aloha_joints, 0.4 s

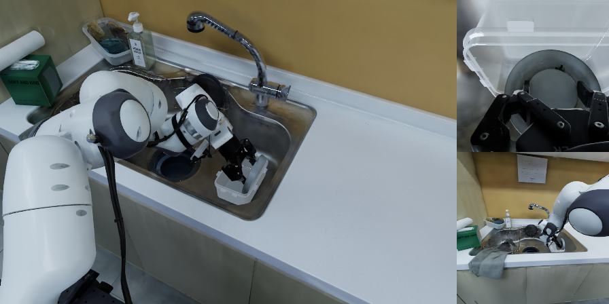R joints 37 60 -31 -87 -15 128 119, 664 -4 171, -2 -64 -76, 100 -3 0, 73. Camera 4 -240 1051, 60 29 -74, 44 -90 0
[0.642, 1.040, -0.548, -1.524, -0.265, 2.227, 2.071, 0.83]

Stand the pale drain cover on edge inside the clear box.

[0.651, 1.032, -0.553, -1.533, -0.264, 2.232, 2.065, 1.00]
